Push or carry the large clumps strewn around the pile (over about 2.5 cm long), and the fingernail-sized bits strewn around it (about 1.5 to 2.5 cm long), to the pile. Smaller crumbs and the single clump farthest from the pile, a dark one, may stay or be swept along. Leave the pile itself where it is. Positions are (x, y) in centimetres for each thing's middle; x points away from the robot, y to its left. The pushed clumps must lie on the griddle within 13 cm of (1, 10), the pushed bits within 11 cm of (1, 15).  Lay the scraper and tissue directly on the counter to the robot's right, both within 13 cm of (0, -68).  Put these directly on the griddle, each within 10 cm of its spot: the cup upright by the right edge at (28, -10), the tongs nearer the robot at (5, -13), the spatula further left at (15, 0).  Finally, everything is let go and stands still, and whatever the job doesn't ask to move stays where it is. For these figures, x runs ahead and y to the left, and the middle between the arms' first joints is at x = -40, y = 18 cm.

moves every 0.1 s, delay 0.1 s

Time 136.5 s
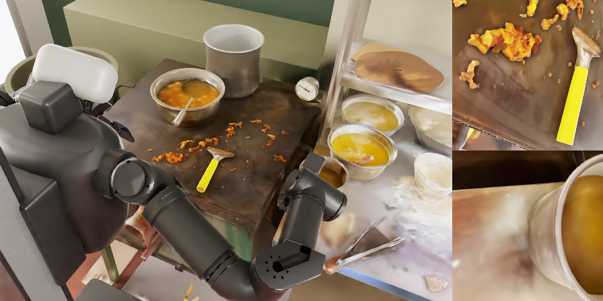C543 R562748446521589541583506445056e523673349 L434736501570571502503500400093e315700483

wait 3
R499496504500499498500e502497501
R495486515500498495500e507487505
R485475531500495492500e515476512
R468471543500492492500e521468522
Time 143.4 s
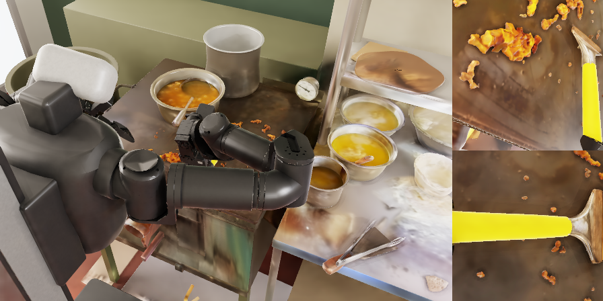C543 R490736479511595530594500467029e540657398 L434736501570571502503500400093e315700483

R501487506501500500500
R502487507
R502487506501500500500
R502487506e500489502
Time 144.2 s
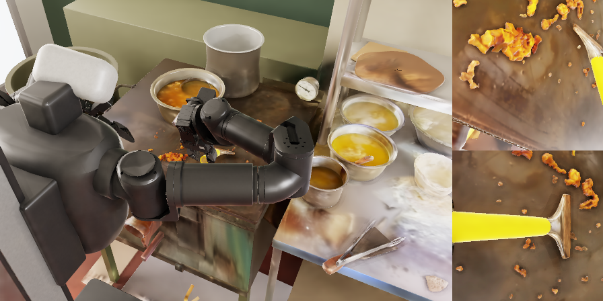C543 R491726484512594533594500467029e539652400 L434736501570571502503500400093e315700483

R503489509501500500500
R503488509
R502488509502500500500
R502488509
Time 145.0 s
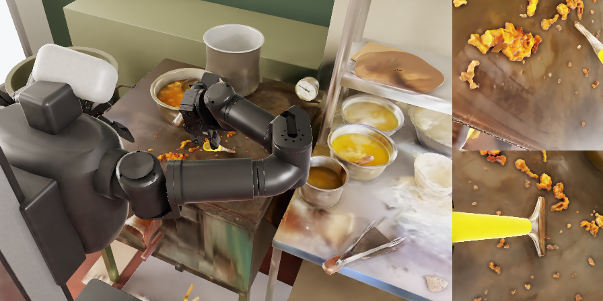C543 R494717492513592537594500467029e539648403 L434736501570571502503500400093e315700483

R504492511501500500500
R503493510
R502493510501500500500
R502492511
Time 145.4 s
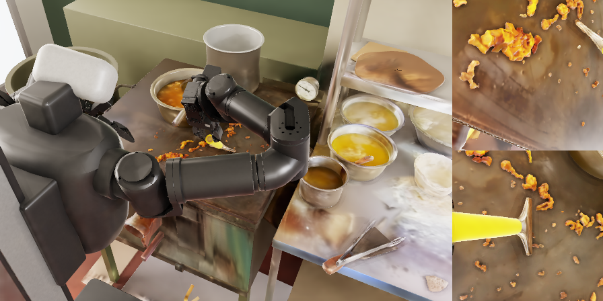C543 R496714496513592538594500466029e538645405 L434736501570571502503500400093e315700483

R501495506
R499498502
hold
hold
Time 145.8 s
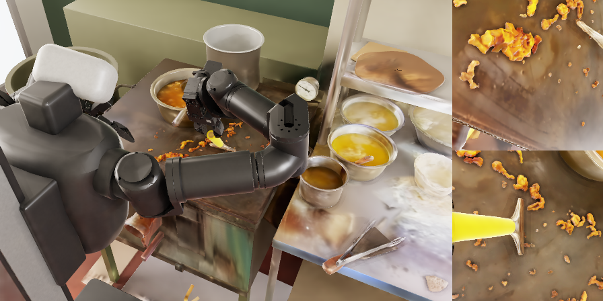C543 R496712498513591538594500467029e538644406 L434736501570571502503500400093e315700483

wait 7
R500499500500500499490
hold
R501493500
R501487500
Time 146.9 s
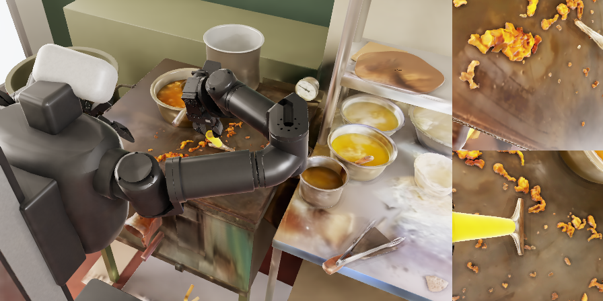C543 R496712498513592538594500467029e538643407 L434736501570571502503500400093e315700483

R501483501
R501483502
R502488502
R502494501e499492498
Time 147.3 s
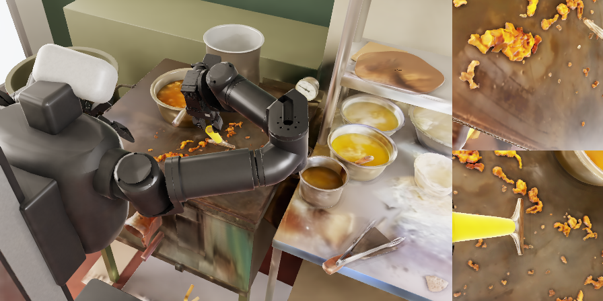C543 R496706498513591538594500467029e537641407 L434736501570571502503500400093e315700483

Re499494498
hold
hold
hold
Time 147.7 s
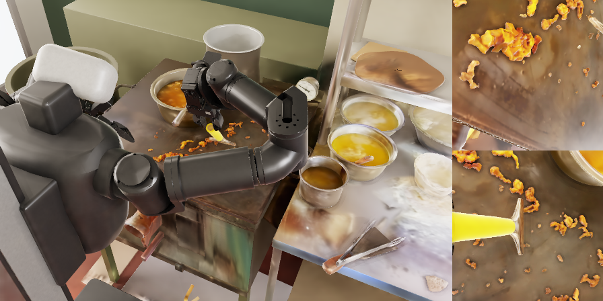C543 R496705498514591538594500467029e537640407 L434736501570571502503500400093e315700483

R502501503500501500490e500500502
R509501513500505501490e498500509
R519502526499511502490e496499518
R527505536499517502490e493499526
R533507542499521501490e490500532
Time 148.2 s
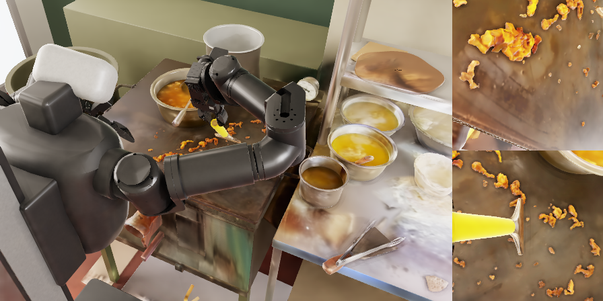C543 R503705508517592536588502453029e535640413 L434736501570571502503500400093e315700483

R538508544499522500490e487501535
R540509544499524500490e485502536
R540510540499525500490e483504536
R538510534499523500490e482505534
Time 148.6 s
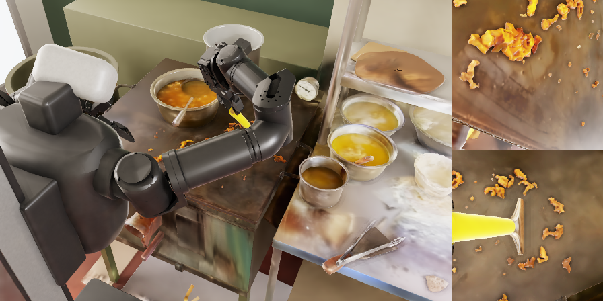C543 R519708526528592528567502426029e530640427 L434736501570571502503500400093e315700483

R534509528500521499490e483505529
R529507522500518498490e484505524
R521505515500513499490e487505519
R513504508500508500490e493503510
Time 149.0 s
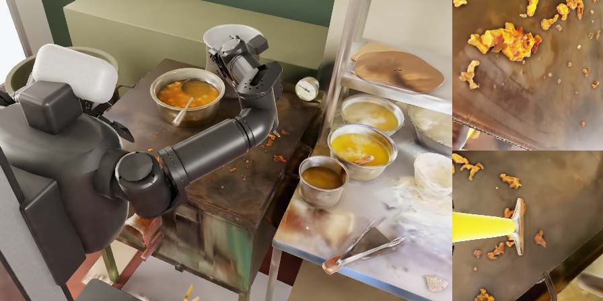C543 R530710536535591521547502412029e524642437 L434736501570571502503500400093e315700483

R506503502500504500490e497502504
R502502499
hold
hold
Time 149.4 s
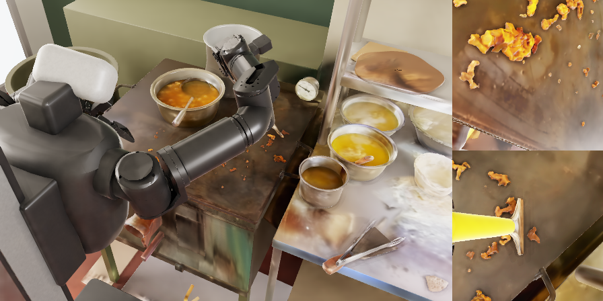C543 R532711537535591520544503410029e523642439 L434736501570571502503500400093e315700483

hold
hold
hold
hold
hold
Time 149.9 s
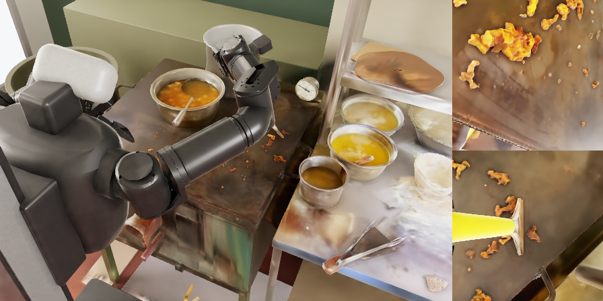C543 R532711536536591520543503410029e522642440 L434736501570571502503500400093e315700483

hold
R505500503499498499508
R510501506498497499500
R510501507498498499500
R499501500499498499500
R490502494
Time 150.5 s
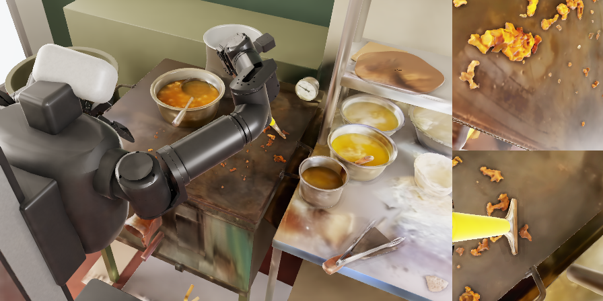C543 R535711538537591519546500411029e522642440 L434736501570571502503500400093e315700483

R487502491500497501500
R488500491500497500500
R488499492500497500500
R487498492
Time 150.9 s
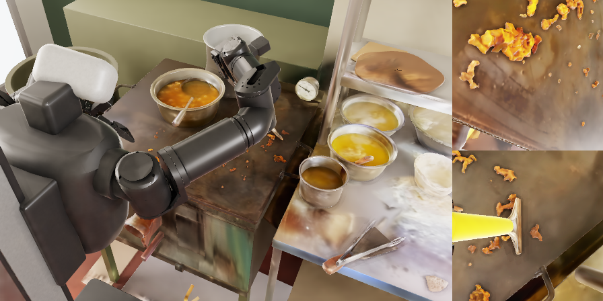C543 R530712534536591520550499413029e524642438 L434736501570571502503500400093e315700483

R489498491500498500500
R489498493
R489498493501497500500
R488498492501497501500
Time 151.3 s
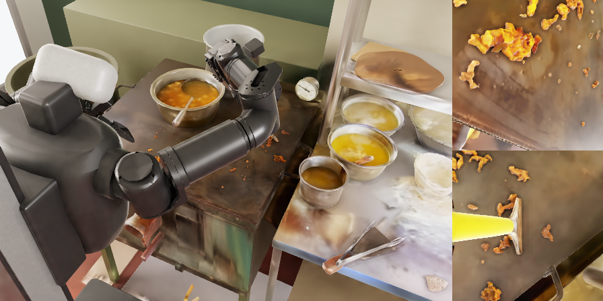C543 R526712530536591520552499414029e526641435 L434736501570571502503500400093e315700483

R488498492500497501500
R487498492
R487498492501498500500
R487498491501497500500
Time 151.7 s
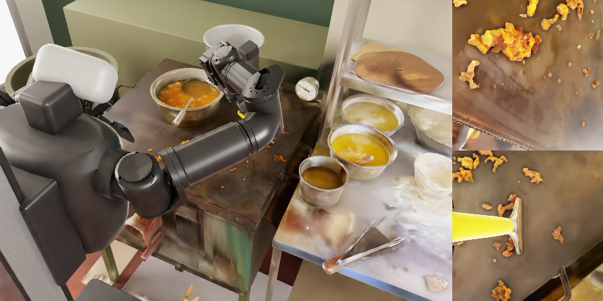C543 R521712527534591522554499416029e527641432 L434736501570571502503500400093e315700483

R487498491500497500500
R489498493
R489498493500498500500
R489498492501497500500
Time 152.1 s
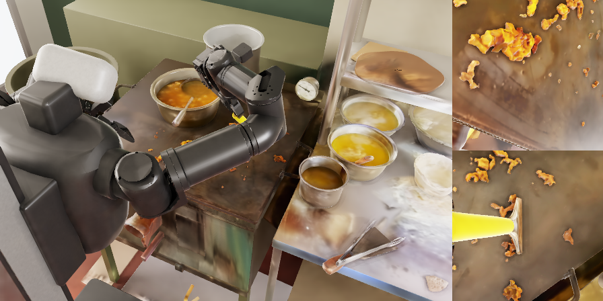C543 R517712523534591522557499418029e529641430 L434736501570571502503500400093e315700483

R488498491501497501500
R488498491500497501500e502492494
R488498491e500491495
R489498491500498500500
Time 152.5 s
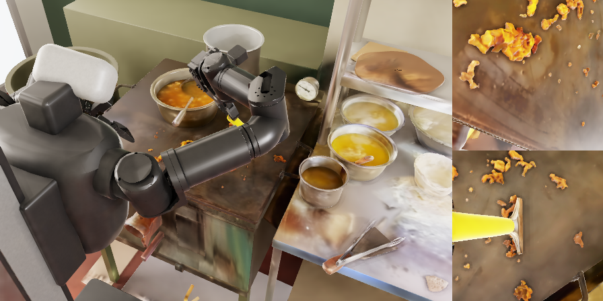C543 R512711519533591524559500420029e530640427 L434736501570571502503500400093e315700483

R489500490500497500500
R491500492
R491500491500498500500
R490500490500497500500
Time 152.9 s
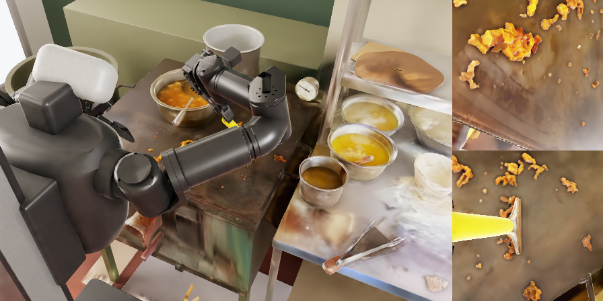C543 R508712516532591525562500421029e531638425 L434736501570571502503500400093e315700483

R490499490
R489499490500498500500e500491496
R489499490500497500500e500490495
R490499490500497500500
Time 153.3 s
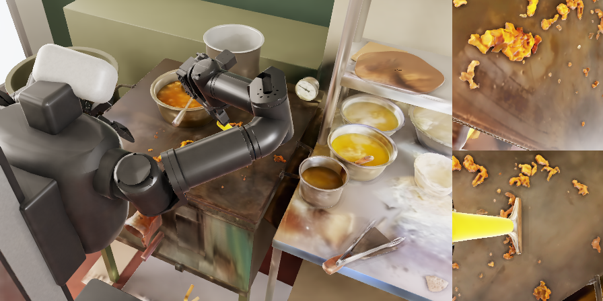C543 R504711511531591526565500424029e531637424 L434736501570571502503500400093e315700483

R490500490500497500500
R490500491
R490500490500498500500
R490500489
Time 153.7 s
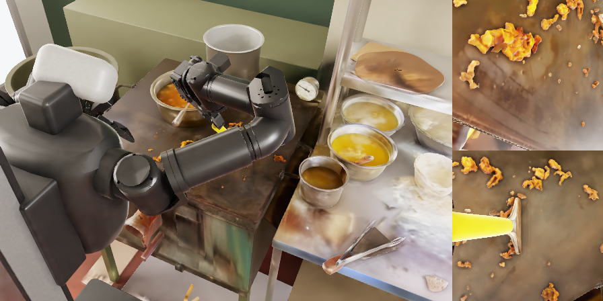C543 R500711508530591527567500426029e531636422 L434736501570571502503500400093e315700483

R490500489500497500500
R490500490500497500500e500492496
R490499490500497500500e499491496
R489499489
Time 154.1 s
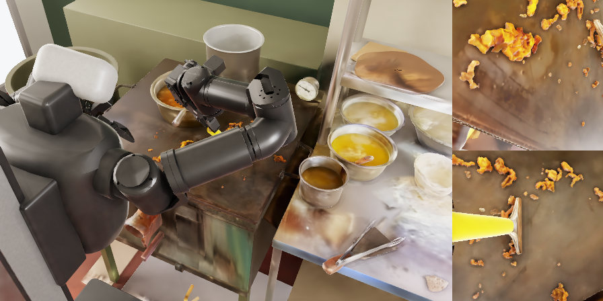C543 R496711503530591528569499428029e532635420 L434736501570571502503500400093e315700483

R489500489500497500500
R492500491
R492500491500498500500
R491500490
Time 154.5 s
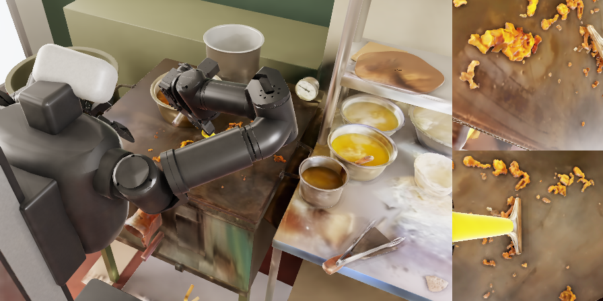C543 R492712499529591529571500430029e532634419 L434736501570571502503500400093e315700483

R490500489500497500500
R490499489500497500500e499492496
R490499489500497500500e499491497
R490499489
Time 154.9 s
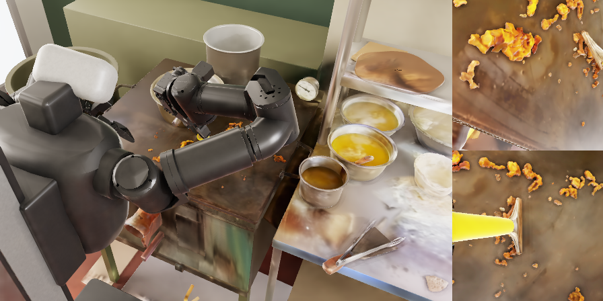C543 R488711495528591530574500432029e532633418 L434736501570571502503500400093e315700483

R490500489500498500500
R492501491
R492500491500498500500
R491500489500497500500
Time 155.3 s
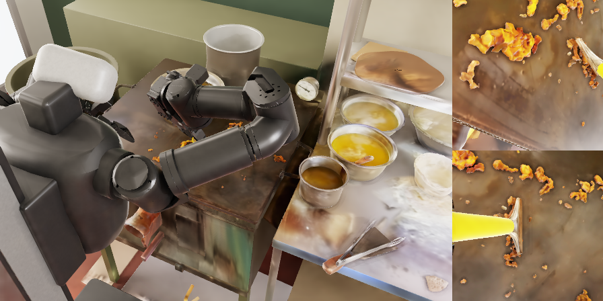C543 R485712491527591531575500434029e532632418 L434736501570571502503500400093e315700483

R490500488500497500500
R491499489500497500500
R492499490e498493498
R493498492500498500500e498492498
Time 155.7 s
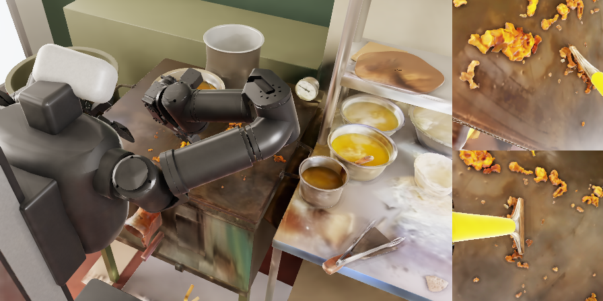C543 R481712486526591531577500437029e532631417 L434736501570571502503500400093e315700483

R493499493
R493500493500498500500
R493500493
R495500494
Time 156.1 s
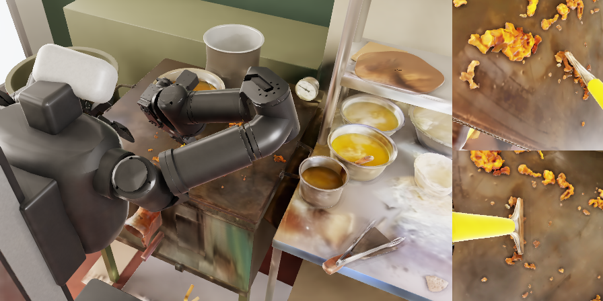C543 R479712483526591532579500438029e532630417 L434736501570571502503500400093e315700483

R498499499
R501497503
R502496505
R502496505
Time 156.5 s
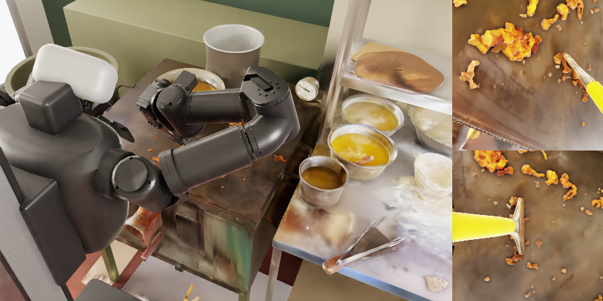C543 R479711483526591532579499438029e532630416 L434736501570571502503500400093e315700483

R502497504
R502497504
R501497504
R501497504
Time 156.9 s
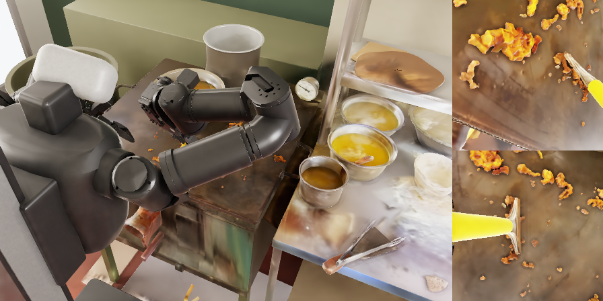C543 R480711485526591531579499438029e532629416 L434736501570571502503500400093e315700483

R500497504
R500498503
R500498503
R500498503
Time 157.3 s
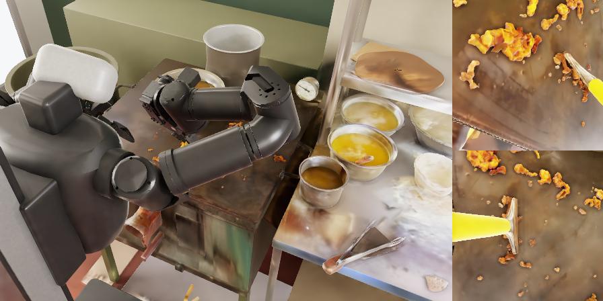C543 R481710485526591531579499438029e532629416 L434736501570571502503500400093e315700483

R501497503
R500497503
R500497504
R500498503
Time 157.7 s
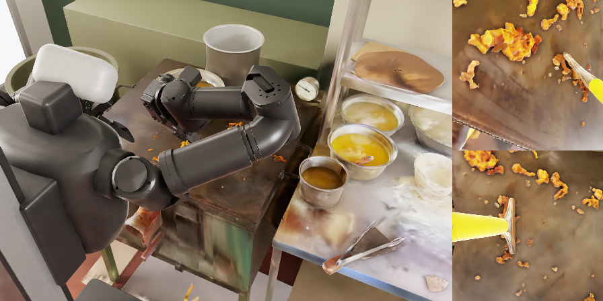C543 R481710486526591531579499438029e532629415 L434736501570571502503500400093e315700483

R500498503
R500498503
R500497503
R500498503
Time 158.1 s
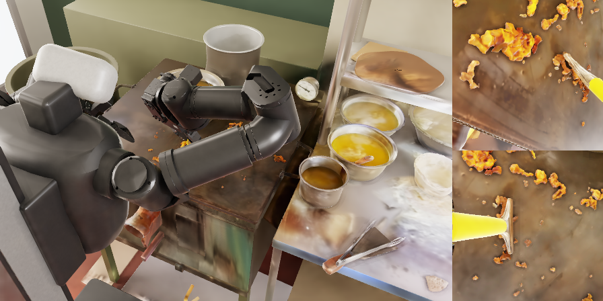C543 R482709487526591531579499438029e532629415 L434736501570571502503500400093e315700483

R499498502
R499499501
R499499501
R499499501
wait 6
R500499500500499500490
R500498500
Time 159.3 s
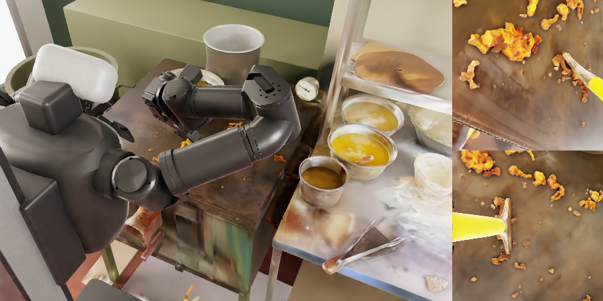C543 R482709487525591532579499439029e532629415 L434736501570571502503500400093e315700483

R500492501
R500487500
R501484501
R501490501
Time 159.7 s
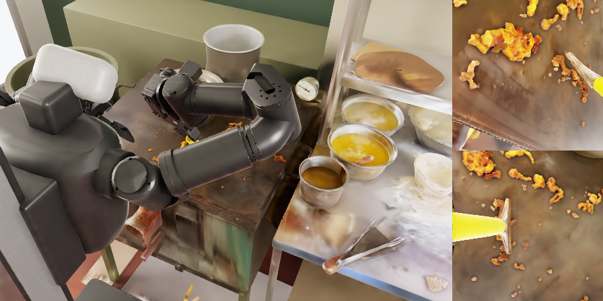C543 R481705487525591532579500439029e532628414 L434736501570571502503500400093e315700483

R501496501
hold
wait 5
R500500502e500500500
R502500510e499501503
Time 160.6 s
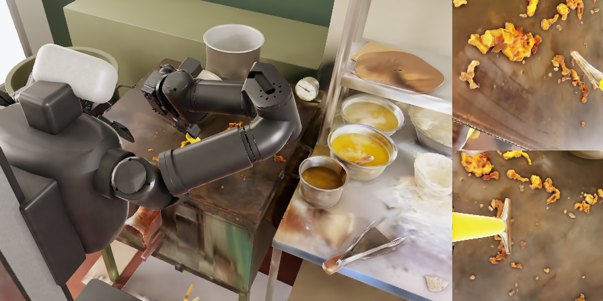C543 R482704488525591532579500439029e532627414 L434736501570571502503500400093e315700483

R504499520501500501490e498501506
R507499530503500501490e497501509
R510499537503500501490e496502513
R513501542502500500490e495503517
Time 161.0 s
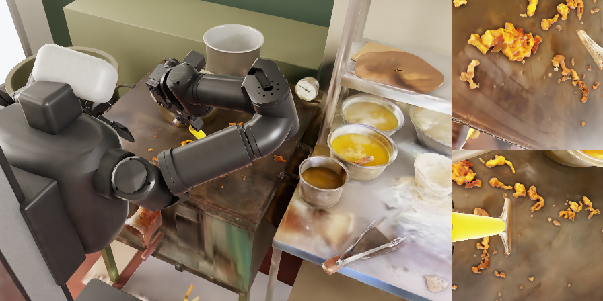C543 R485703499524590535580502440029e530628417 L434736501570571502503500400093e315700483

R517502547503500500490e493503519
R519502550503500500490e492504520
R524504550502501500490e491505522
R526506550502501499490e491506522
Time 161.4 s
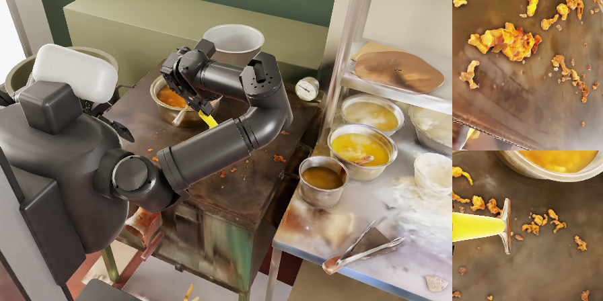C543 R493703519524589539580504440029e528629425 L434736501570571502503500400093e315700483

R529506547502501498490e490507522
R530508543502500499490e490508521
R531509540501500499490e489509521
R532510535500501498490e488509521
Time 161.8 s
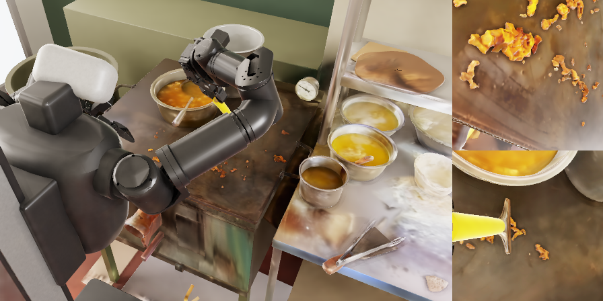C543 R505704537526587542581504441029e524632434 L434736501570571502503500400093e315700483

R529510530e488509520
R527510524500501498490e489509517
R526510520e490509515
R521510515499501498490e491508514
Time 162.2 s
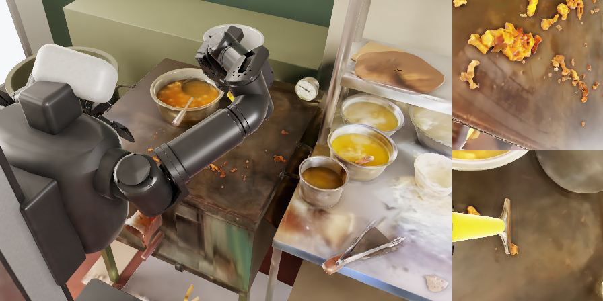C543 R516707548528586542580503441029e520635440 L434736501570571502503500400093e315700483

R518509511e492507512
R511507507e494505508
R507505504e496504505
R503503502e497502503
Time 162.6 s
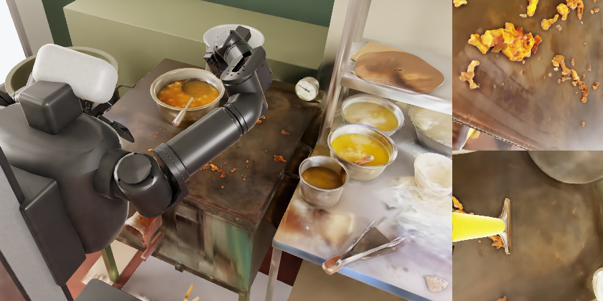C543 R522709551530586541580501440029e517637444 L434736501570571502503500400093e315700483

R500503501
R499502500
R499502500
R499502500
R499502500
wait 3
R504503504495500503508
R507505507491500506500
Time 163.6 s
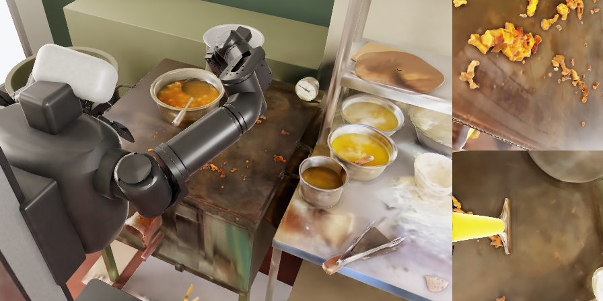C543 R521711551527588538581500441029e515638446 L434736501570571502503500400093e315700483

R509501508494502504500
R504502499498501501500
R496502491
R492501487499498500500e518503487
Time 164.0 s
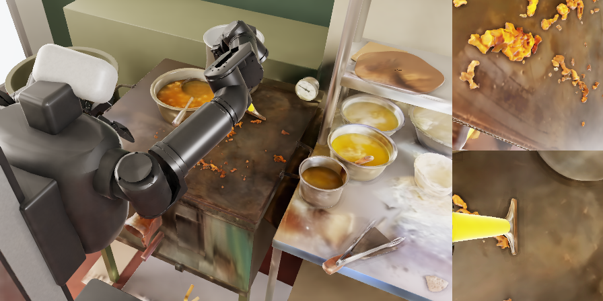C543 R522712552524591533580500440029e510639451 L434736501570571502503500400093e315700483

R491499488e517504487
R489499490501498502500
R489499489500497501500
R491499488
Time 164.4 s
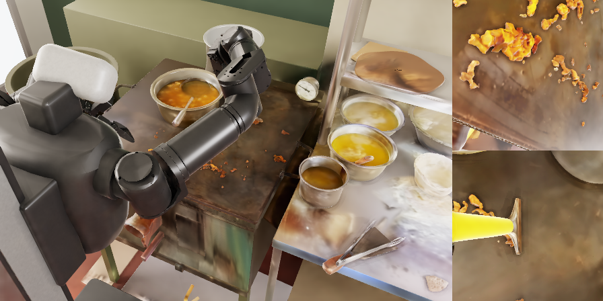C543 R519712547523592533582500443029e516640446 L434736501570571502503500400093e315700483

R493498492501498500500
R494498491
R494497489500498500500
R492497488
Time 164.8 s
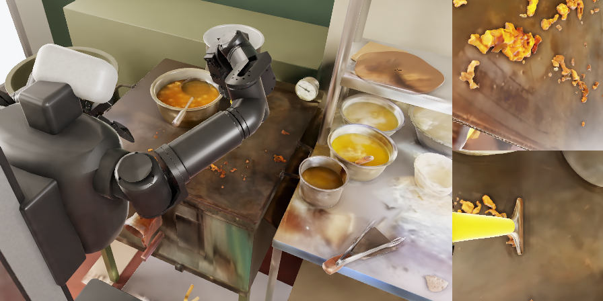C543 R516712542522591534584500445029e520639441 L434736501570571502503500400093e315700483

R492497488501498500500e511504489
R492497488501498500500e511505488
R492498488500498501500
R492499488500497501500
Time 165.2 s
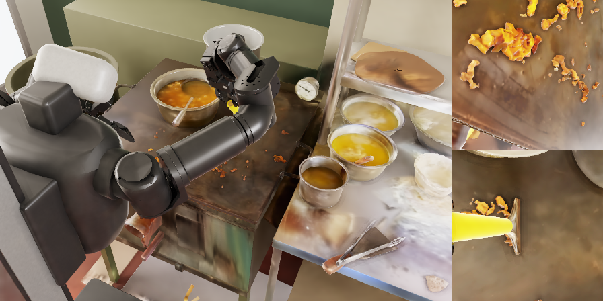C543 R512712537521591535585500448029e524640437 L434736501570571502503500400093e315700483

R495499491
R495498491501499500500
R494497489501498500500
R495497487
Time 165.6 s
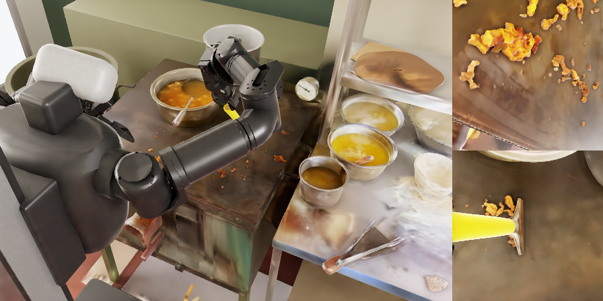C543 R510712533519592535587501451029e526640433 L434736501570571502503500400093e315700483

R495497488500498499500
R494497488
R494497488501498500500
R495497487501497500500
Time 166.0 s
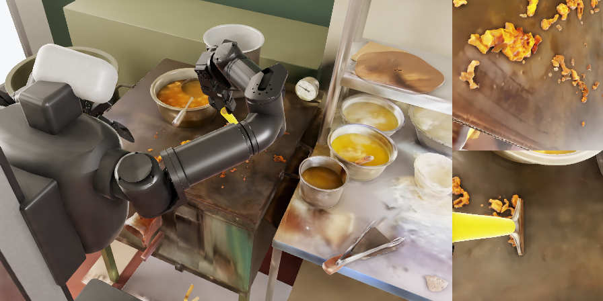C543 R507712527519592536588500453029e529640430 L434736501570571502503500400093e315700483

R497497492
R497497492
R497497489500498500500
R496497487
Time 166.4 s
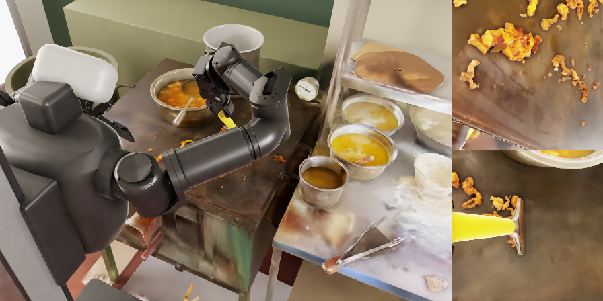C543 R506712523518592536590500456029e531640426 L434736501570571502503500400093e315700483

R496497487501498500500
R495497487501497500500
R496497487
R496497487500498500500
